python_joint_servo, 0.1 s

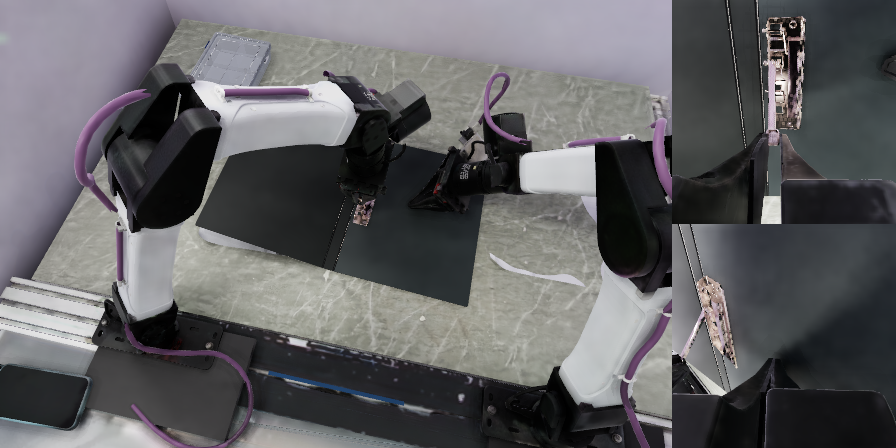R joints 19 116 60 -4 -37 37, 341 -63 14, 20 70 -68, -5 -69 -72, 0. L joints -44 114 86 -48 -13 -39, 302 37 61, 32 0 -95, -6 -100 -2, 9. Camera -107 -7 717, 46 10 -88, 21 -98 0
right.servo_j([0.329, 2.024, 1.055, -0.066, -0.640, 0.643])
right.gripper.move(0.000)
left.servo_j([-0.770, 1.991, 1.504, -0.842, -0.232, -0.676])
left.gripper.move(0.009)

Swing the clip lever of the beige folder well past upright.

right.servo_j([0.319, 2.031, 1.056, -0.076, -0.614, 0.645])
left.servo_j([-0.730, 2.048, 1.650, -0.911, -0.226, -0.638])
left.gripper.move(0.005)
